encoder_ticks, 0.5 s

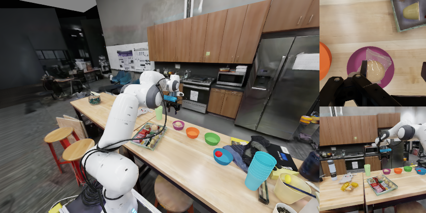R joints 3 34 2 -75 -1 102 15, 686 55 186, -15 0 -99, 18 98 -3, 75. Camera -127 -335 701, 75 49 -44, 52 -85 -5
2080,2434,2073,1200,2039,3204,2221,75

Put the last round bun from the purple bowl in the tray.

2057,2486,2052,1289,2047,3236,2262,80
